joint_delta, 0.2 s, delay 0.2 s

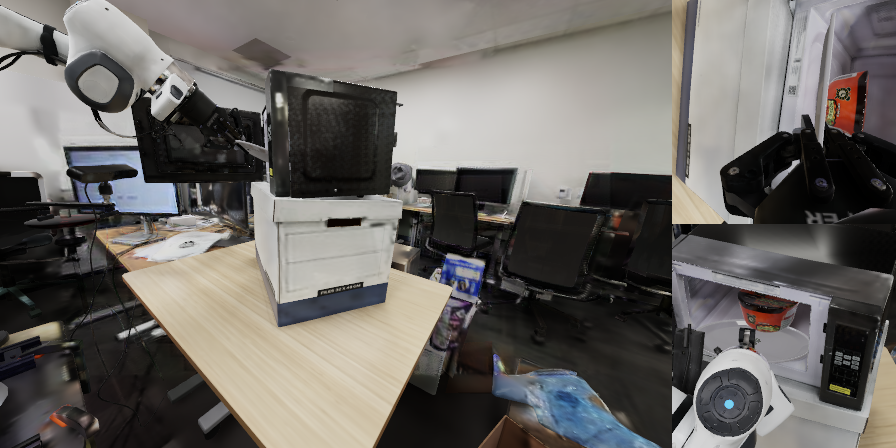R joints -44 -50 46 -150 64 158 62, 526 -1 432, 80 -12 -59, 57 -20 80, 9. Camera 127 -601 388, 80 55 -24, 58 -82 5

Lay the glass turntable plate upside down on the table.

R496499500509502502498491
